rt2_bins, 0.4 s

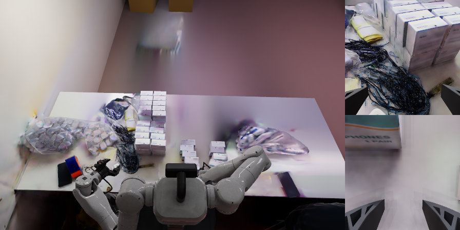R 194 -160 31, 22 1 -98, 0 -100 -1, 41. L 248 401 229, 73 -35 -59, -38 -92 6, 90. Camera -186 37 1439, 56 0 -83, 2 -100 1

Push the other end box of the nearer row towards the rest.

0 123 49 126 128 128 129 140 128 128 128 128 128 128 0
